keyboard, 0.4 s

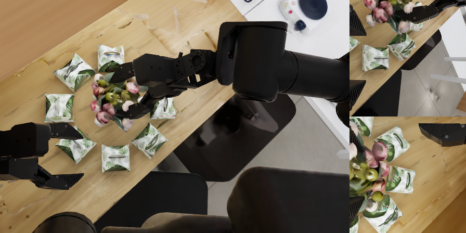R 62 718 182, -57 82 -12, -21 -1 98, 65. L -20 684 41, 67 74 4, 7 0 -100, 70. Camera 841, 26 95 19, 96 -27 0

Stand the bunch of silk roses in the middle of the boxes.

R> f23 x39
